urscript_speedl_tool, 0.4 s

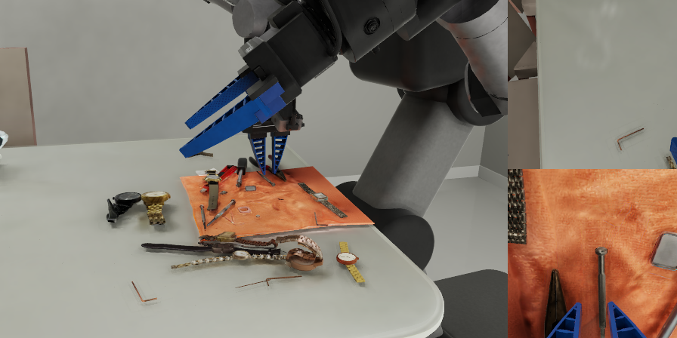R 27 298 911, 0 100 0, -94 0 -35, 17. L -55 115 463, -80 59 -7, -9 0 100, 101. Camera 324, 0 31 95, 100 0 0

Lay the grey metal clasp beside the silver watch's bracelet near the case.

speedl(in_tool([-0.116, 0.036, -0.084, -0.01, 0.00, -0.46]), a=5) # right
rq_move(209) # right
speedl(in_tool([0.000, 0.000, 0.000, 0.00, 0.00, 0.00]), a=5) # left
rq_move(0) # left
